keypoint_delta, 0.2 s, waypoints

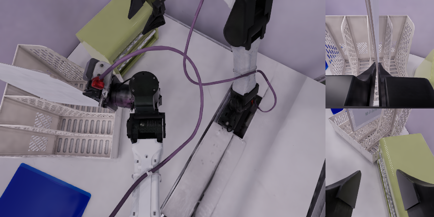R -85 474 409, -75 27 -61, -65 -11 75, 68. L -205 440 159, -98 0 18, 18 -4 98, 4. Camera 736, -1 97 25, 100 1 0

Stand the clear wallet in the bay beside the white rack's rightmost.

R500500500500500500500500500 L501520500499502494501502503
